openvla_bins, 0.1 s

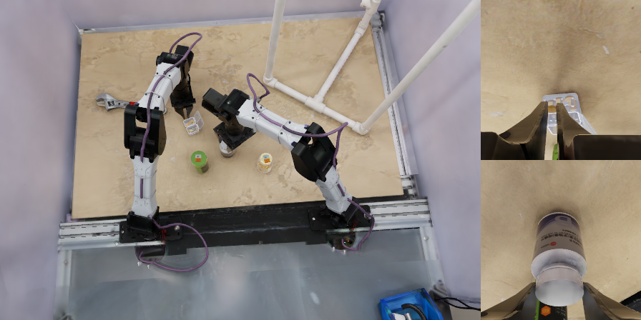R -43 -52 1189, 1 27 96, 64 74 -21, 38. L -191 -160 1276, -3 34 94, 97 -20 11, 9. Camera 1215, -1 -27 -96

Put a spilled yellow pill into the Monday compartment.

128 128 128 128 128 128 0 127 131 128 128 128 128 13
